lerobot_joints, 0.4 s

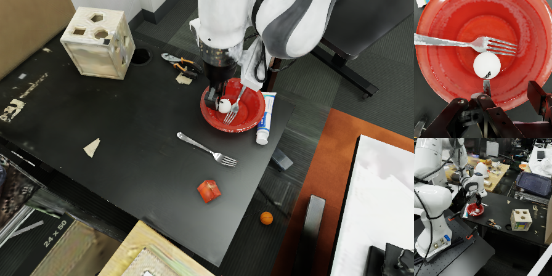R joints 34 47 -13 -126 47 168 38, 475 117 87, -2 0 -100, 87 49 -1, 48. Camera 766 409 653, -30 -35 -89, -76 66 0
{"j1.pos": 33.8, "j2.pos": 46.6, "j3.pos": -13.0, "j4.pos": -125.7, "j5.pos": 46.7, "j6.pos": 167.9, "j7.pos": 38.3, "grip.pos": 55}

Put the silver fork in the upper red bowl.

{"j1.pos": 43.0, "j2.pos": 55.4, "j3.pos": -27.3, "j4.pos": -100.5, "j5.pos": 33.5, "j6.pos": 137.0, "j7.pos": 66.2, "grip.pos": 54}
